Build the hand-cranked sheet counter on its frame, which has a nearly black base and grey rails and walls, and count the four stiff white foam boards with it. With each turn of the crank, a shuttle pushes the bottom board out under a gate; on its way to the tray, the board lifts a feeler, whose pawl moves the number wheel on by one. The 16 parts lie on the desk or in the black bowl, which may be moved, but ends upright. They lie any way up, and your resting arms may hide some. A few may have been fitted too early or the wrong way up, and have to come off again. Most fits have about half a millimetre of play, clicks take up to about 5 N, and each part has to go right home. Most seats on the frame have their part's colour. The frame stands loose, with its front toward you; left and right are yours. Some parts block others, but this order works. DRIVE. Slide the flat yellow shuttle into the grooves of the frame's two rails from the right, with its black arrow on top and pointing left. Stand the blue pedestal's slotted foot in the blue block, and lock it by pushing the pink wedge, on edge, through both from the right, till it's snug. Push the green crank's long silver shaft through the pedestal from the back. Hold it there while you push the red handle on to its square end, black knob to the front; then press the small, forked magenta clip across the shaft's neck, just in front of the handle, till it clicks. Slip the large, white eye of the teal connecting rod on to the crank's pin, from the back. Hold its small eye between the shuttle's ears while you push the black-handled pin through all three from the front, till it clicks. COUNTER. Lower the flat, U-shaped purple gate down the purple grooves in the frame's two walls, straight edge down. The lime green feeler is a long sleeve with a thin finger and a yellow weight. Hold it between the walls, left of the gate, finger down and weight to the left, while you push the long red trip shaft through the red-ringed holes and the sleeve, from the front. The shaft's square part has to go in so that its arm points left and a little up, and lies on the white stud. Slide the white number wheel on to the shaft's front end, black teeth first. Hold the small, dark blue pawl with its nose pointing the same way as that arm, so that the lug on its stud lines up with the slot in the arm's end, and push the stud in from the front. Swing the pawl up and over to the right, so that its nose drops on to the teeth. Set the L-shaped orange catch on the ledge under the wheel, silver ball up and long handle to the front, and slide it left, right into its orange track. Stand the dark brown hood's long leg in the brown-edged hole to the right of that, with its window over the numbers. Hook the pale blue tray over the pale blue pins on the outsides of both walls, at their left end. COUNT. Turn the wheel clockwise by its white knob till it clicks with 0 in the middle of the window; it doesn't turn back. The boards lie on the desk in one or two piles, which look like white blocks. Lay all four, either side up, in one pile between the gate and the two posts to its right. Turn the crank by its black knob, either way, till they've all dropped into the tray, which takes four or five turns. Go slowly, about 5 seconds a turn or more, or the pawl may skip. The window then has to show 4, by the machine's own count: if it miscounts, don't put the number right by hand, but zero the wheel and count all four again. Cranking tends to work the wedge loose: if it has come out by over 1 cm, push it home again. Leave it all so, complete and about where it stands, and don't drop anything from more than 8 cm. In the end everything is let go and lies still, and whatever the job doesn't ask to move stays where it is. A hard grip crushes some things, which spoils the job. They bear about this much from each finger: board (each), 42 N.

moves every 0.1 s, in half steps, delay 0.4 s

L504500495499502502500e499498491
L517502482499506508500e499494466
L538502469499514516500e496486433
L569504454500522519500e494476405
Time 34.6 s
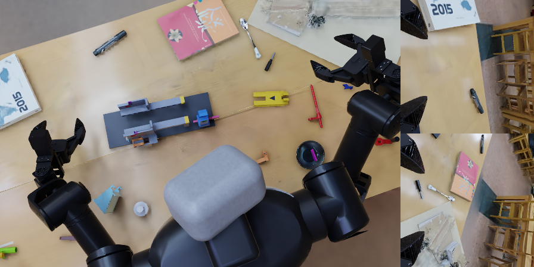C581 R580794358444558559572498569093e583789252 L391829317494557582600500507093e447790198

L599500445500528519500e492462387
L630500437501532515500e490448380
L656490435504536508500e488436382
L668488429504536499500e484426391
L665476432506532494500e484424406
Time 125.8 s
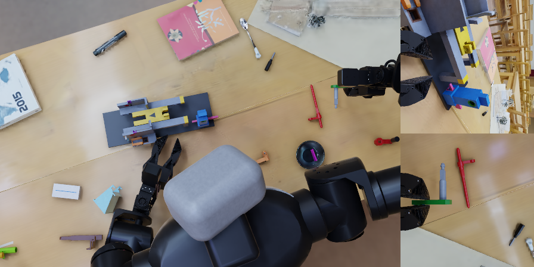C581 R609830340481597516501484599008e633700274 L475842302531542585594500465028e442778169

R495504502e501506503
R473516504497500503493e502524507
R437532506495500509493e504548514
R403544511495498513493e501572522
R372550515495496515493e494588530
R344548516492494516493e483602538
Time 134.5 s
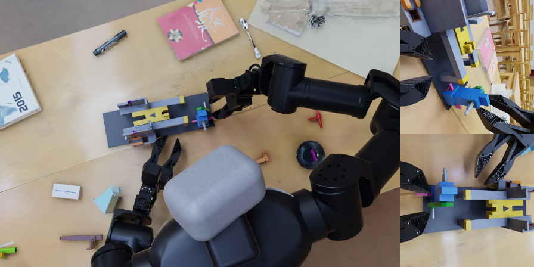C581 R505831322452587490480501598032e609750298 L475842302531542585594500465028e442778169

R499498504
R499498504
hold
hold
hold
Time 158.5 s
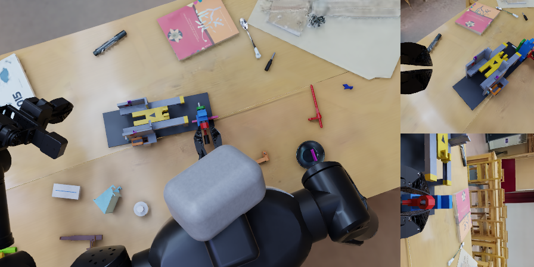C581 R500830309481527595598501519024e592784235 L409790315535587535455548425003e390752212

R500498506 Le496490501
Le496490501
R501498504
R501498504
hold
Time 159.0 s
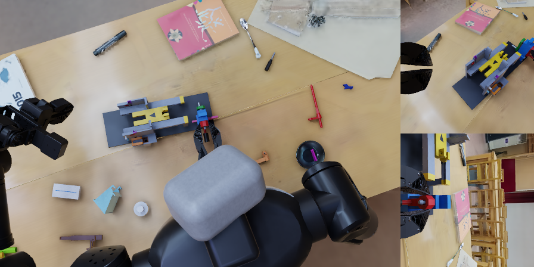C581 R499830311481526595598501519024e591785236 L409791315535587535455548425003e390752212

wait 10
R499498502500500500525
R500500500500500500525
R502498494500500500522 L497496501500500500516
R503500484500500500510 L495492502500500500516
R502500482 L492492504500500500513
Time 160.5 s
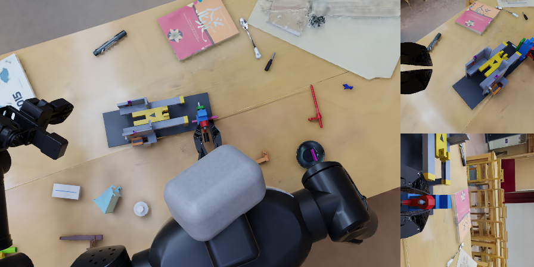C581 R499830311481526595598501519025e591785236 L409791315535587535455548425003e389751211

R502502482 L495492502500500500505
R504502482 L497494501
R503502484 L497494501
R503502486 L497496501
R503500486
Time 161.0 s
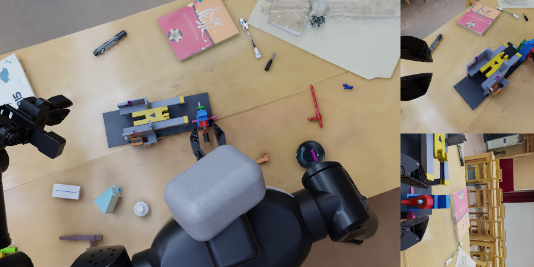C581 R499829310481525595598501519048e592785235 L408789315535587536456549425018e389750212

R503502486
R503502484
R503500484
R503500484
R503502486
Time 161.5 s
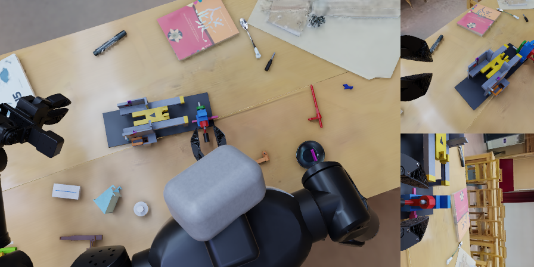C581 R500829308481525595598501519048e592784234 L408788316534587536456549425018e389750212

R503502484
R503502484 Le496490499
R502502488 Le494490498
R503502492
R502502494
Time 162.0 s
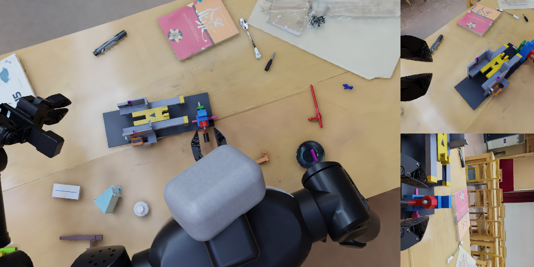C581 R500828306481525595598501519048e593784233 L408788316535587536456548425018e389750212

R503504492
R503504492
R501502496
hold
hold
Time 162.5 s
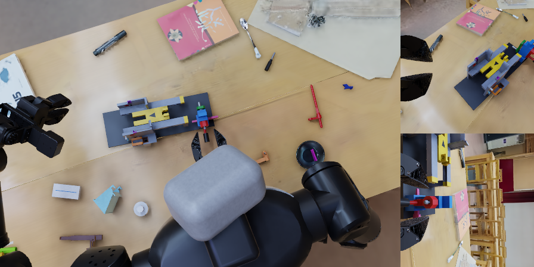C581 R500828305481525595598501519048e593783233 L408788315535587535455548425018e388749212

hold
R499500502501498498500e507498504
R499496510503490497500e519494517
R497488520506480496500e537490534
R498482531510472491500e551482549
R497476535511464487500e561474563
R497474533512460485500e570462575
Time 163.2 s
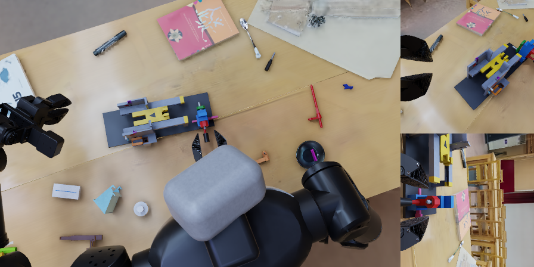C581 R501828304480526595598500521048e595783234 L408788316535587535455548425018e388749212

R500470530512456483500e571450583
R501472522512452479500e572434586
R508472513510450476500e570422585
R514474503507450473500e565408582
R523478493504454470500e557400574
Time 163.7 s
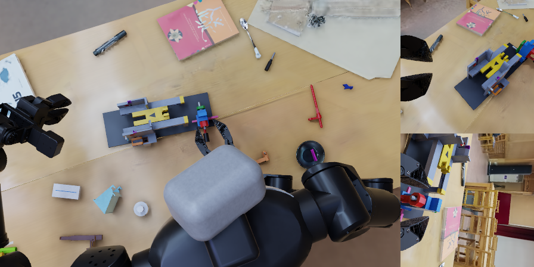C581 R500824310454522586586488549048e609775248 L408788316535587535455548425018e388749212

R528482486502456471500e548396565
R534486480502460471500e537396553
R541490480500466470500e528400541
R539492478498472474500e521410531
R536492483499478478500e514424522
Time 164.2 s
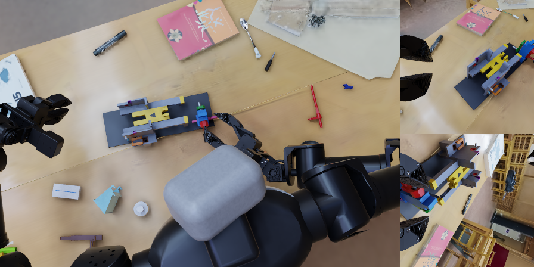C581 R503819310427534560551468580048e625754268 L408788316535587535455548425018e388749212

R529496484498484482500e508442513
R518494491499490489500e504466506
R507496498e502486501
hold
hold
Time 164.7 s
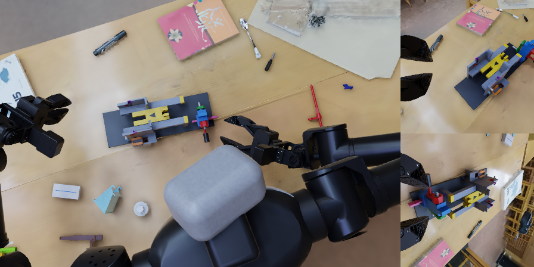C581 R513818304424553539519461590048e632732277 L408788316535587535455548425018e388749212

hold
hold
R499506504499500497500e499504502
R495520515498496493500e495516502
R486530529496494488500e489532507
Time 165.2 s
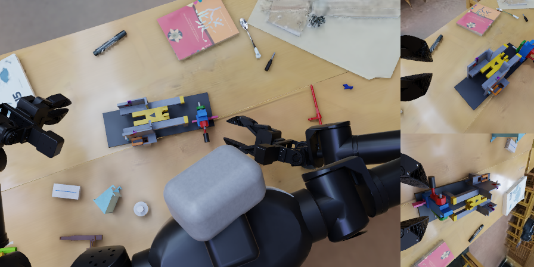C581 R515818304425555536515461591048e632728278 L408788316535587535455548425018e388749212

R480538546491492482500e482544517
R469534553488490481500e471550528
R464528555486488480500e461552540
R458514547481486481500e453548551
R457496538477484480500e446538560
R459478528477484481500e440524564
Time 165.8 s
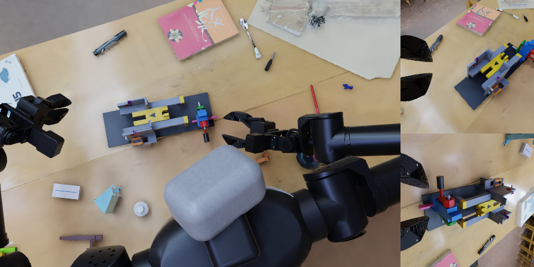C581 R513827308431567528505467594048e629734281 L408788316535587535455548425018e388749212

R461464521478486484500e442512565
R471460511482486485500e447502556
R477460507487490489500e457496545
R485474506492494493500e474494527
R492488506e490498511
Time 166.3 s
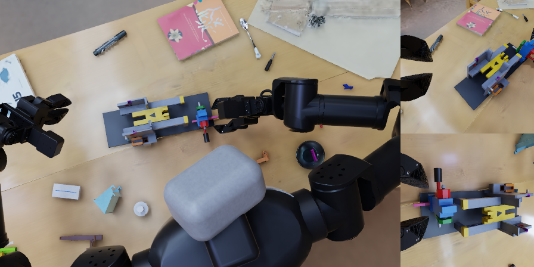C581 R506829315445583501487490599048e617744294 L408788316535587535455548425018e388749212

R497498503
hold
hold
hold
R496504499500500500531
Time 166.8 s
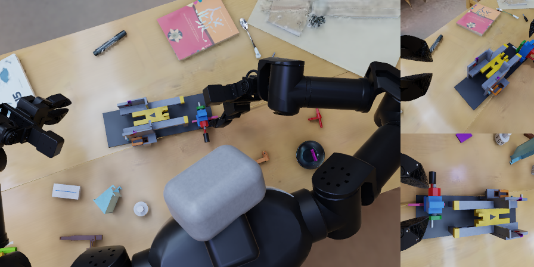C581 R502824316451587490480501598048e609744302 L408788316535587535455548425018e388749212

R494508498500500500531
R494510498500500500523
R494512498500500500509
R494510498
R495510496
R497508497
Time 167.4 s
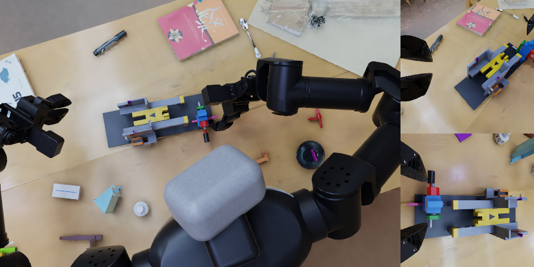C581 R501824316451587490480500598073e608745302 L408788316535587535455548425018e388749212

R495508496
R494508498
R494508498
R494508498
R495508496
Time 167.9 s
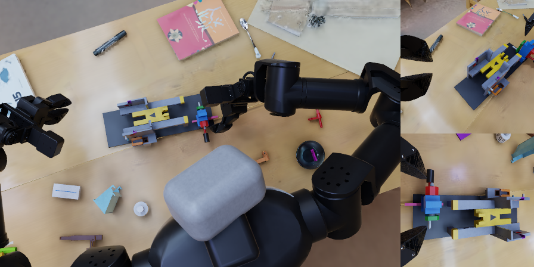C581 R501826316452587490480500598078e607746302 L408788316535587535455548425018e388749212

R495508496
R494510498
R494510498
R495508496
R497504497499500502476
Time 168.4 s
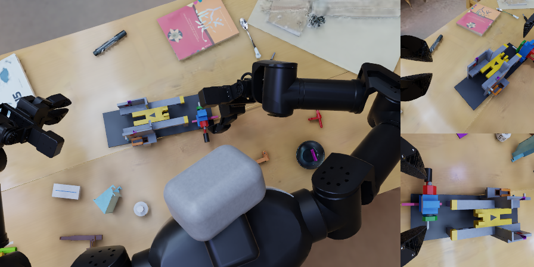C581 R499828315452587490480500598078e606747302 L408788316535587535455548425018e388749212

R498502499500500500476
R502504501500500500480
R500502500500500500492
R500500500502500501495
R500500500502500501495
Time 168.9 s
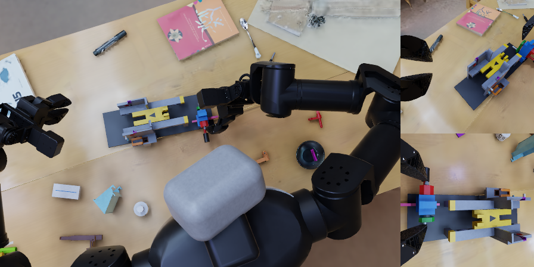C581 R498830315451587490480500598068e605748303 L408788316535587535455548425018e388749212

R500500500500500500495
R500500500500500500505
hold
hold
hold
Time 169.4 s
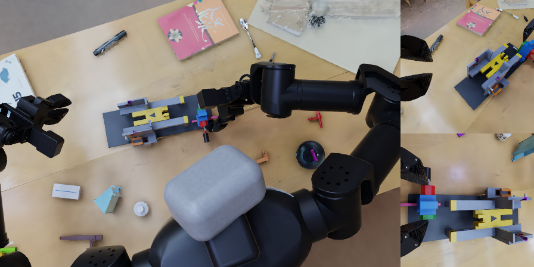C581 R499830315451587490480500598059e605748302 L408788316535587535455548425018e388749212

R500500500500500500514
R500500500500500500514
R500500500500500500511
R500500500500500500505
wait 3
R506490500
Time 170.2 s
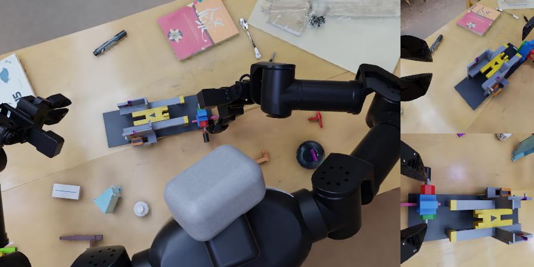C581 R498830315451587490480500598071e606748302 L408788316535587535455548425018e388749212

R510480501
R511478504
R511476506
R515474505
R511478506
R505488504
R502496501
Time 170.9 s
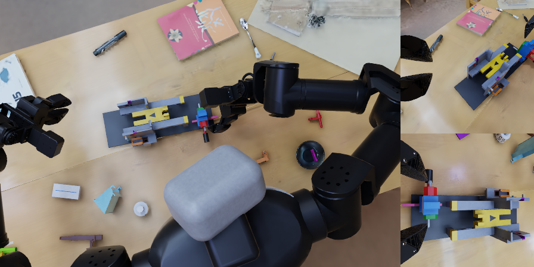C581 R500827315451587490480500598072e607746302 L408788316535587535455548425018e388749212

hold
hold
R520506496502496501500e520496486
R558520484504486501500e552484459
R575528473504484499500e556480454
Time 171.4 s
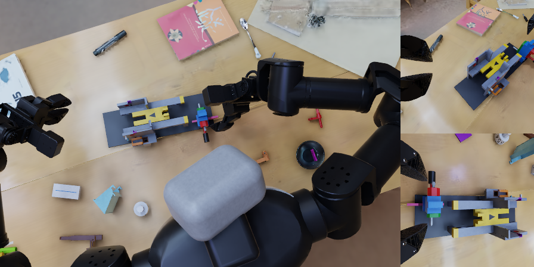C581 R502824316451587490480500598072e610744301 L408788316535587535455548425018e388749212

R548520478501494496500e530488474
R510506489
hold
hold
hold
hold
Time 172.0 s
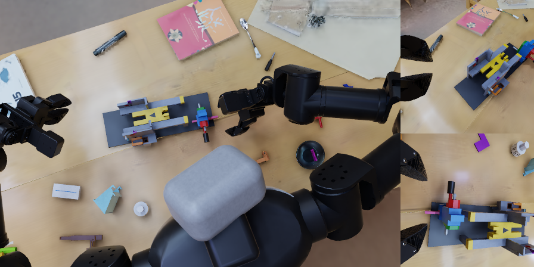C581 R512827313452587489472497596072e618741295 L408788316535587535455548425018e388749212

R500500500500498500500e500500500
R499500496501492503500e503500497
R500500487503486503500e507500492
R509504480506482502500e511500487
R512504472508474503500e514498484
R520508460506468500500e517496482
R531512453507462498500e518496479
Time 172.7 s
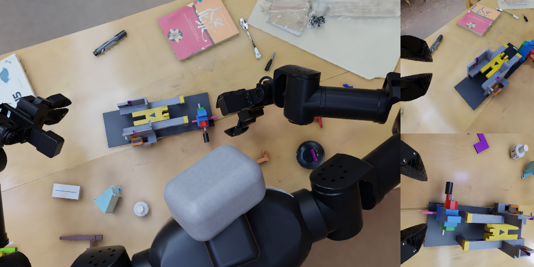C581 R511827312451586488468495595072e618742294 L408788316535587535455548425018e388749212

R543516443510456495500e520494477
R560524436511452491500e521492476
R573528430511446487500e519490477
R591532432512442479500e518490479
R605532434513440475500e518488479
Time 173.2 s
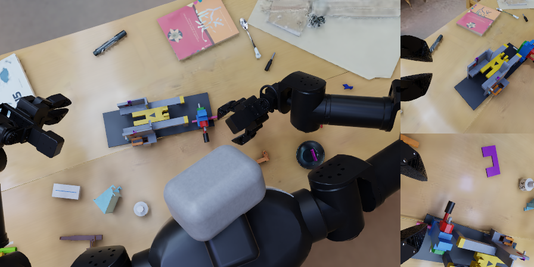C581 R516828303455587481442488581072e621741290 L408788316535587535455548425018e388749212

R618532441512440472500e518486479
R629530451513440468500e517484481
R632524467514442467500e515484482
R630518479514446465500e513484486
R623510493514450465500e510484489
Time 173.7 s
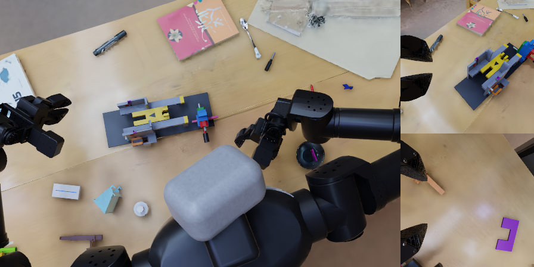C581 R535835288479594475410491543072e626739285 L408788316535587535455548425018e388749212

R611502498513454468500e510484491
R595498507512460472500e510486491
R577494510510468476500e506490494
R555492512508478482500e504492495
R534494505504486489500e503494497
